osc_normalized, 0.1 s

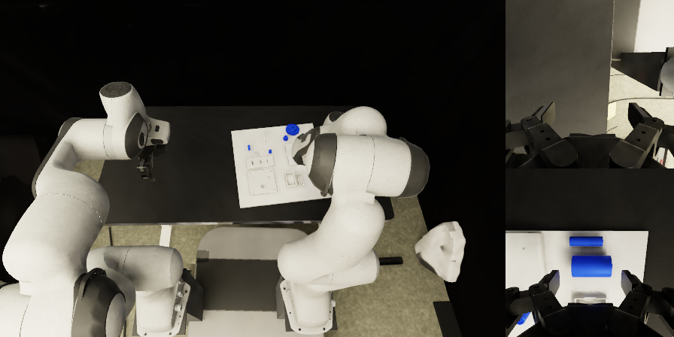R 421 -339 76, 0 0 -100, -99 -10 0, 73. L 324 250 296, -4 1 -100, -100 0 4, 85. Camera -182 -46 1140, 50 -2 -86, -3 -100 1

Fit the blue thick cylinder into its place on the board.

[-0.001, -0.001, -0.047, 0.000, 0.000, 0.000, -0.71, 0.000, 0.000, 0.000, 0.000, 0.000, 0.000, -1.00]
